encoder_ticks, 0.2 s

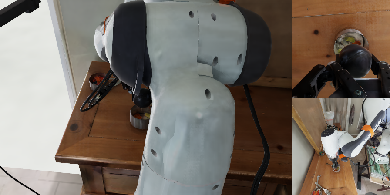R joints 5 17 28 -118 -11 131 24, 487 306 104, -3 -1 -100, -29 96 0, 53. Camera -209 -83 850, 64 35 -68, 46 -89 -1
2107,2247,2365,702,1923,3538,2316,53

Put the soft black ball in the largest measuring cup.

2113,2273,2353,678,1893,3601,2330,14
